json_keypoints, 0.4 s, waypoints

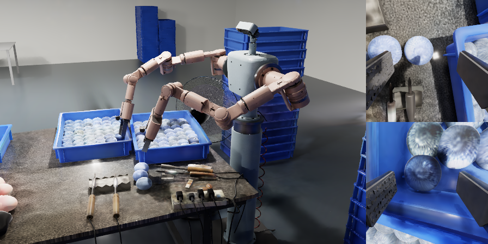R 690 -250 117, 30 25 -92, 2 -97 -25, 70. L 626 66 164, 29 -28 -92, -31 -93 18, 73. Camera 986 1615 864, -32 -88 -34, -94 34 0
{"right": {"points": [654.3, -279.8, 227.8, 689.3, -207.0, 128.4, 690.9, -293.7, 105.9]}, "left": {"points": [592.0, 99.5, 274.2, 611.8, 23.1, 172.6, 640.9, 109.5, 155.6]}}

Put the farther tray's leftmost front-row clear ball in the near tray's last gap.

{"right": {"points": [673.0, -256.4, 171.5, 709.1, -182.3, 73.3, 709.3, -269.2, 49.2]}, "left": {"points": [590.6, 99.4, 270.9, 610.5, 23.3, 169.0, 639.4, 110.0, 152.3]}}
